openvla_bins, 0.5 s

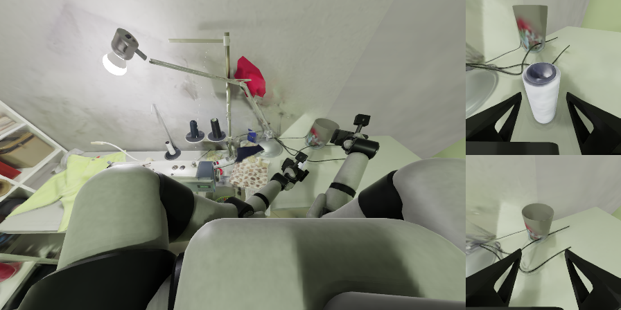R 543 -91 645, 35 -31 88, 92 28 -27, 75. L 367 65 728, 72 -19 67, 64 56 -52, 80. Base. Camera 695, 0 -70 -72

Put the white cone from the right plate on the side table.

128 128 128 128 128 128 213 102 120 91 132 129 129 228 128 128 128
